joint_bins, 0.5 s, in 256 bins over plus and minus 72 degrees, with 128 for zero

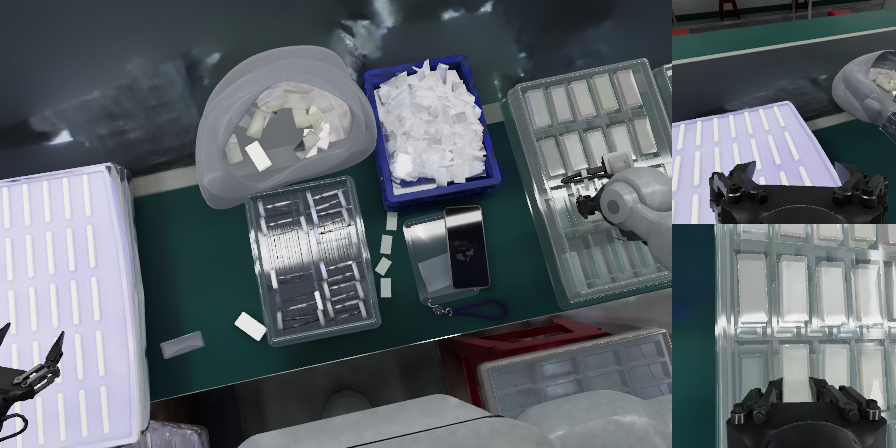R joints -54 -3 -15 102 101 -40 26, 335 -550 70, 17 -20 -96, 1 -98 21, 32. L joints 96 -67 -90 -115 -7 30 71, 300 462 234, 77 -28 -57, -36 -93 -1, 89. Camera 171 -5 1231, 19 -4 -98, -21 -98 0

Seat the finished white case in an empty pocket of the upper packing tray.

128 128 128 128 128 128 128 133 128 128 128 128 128 128 128 255
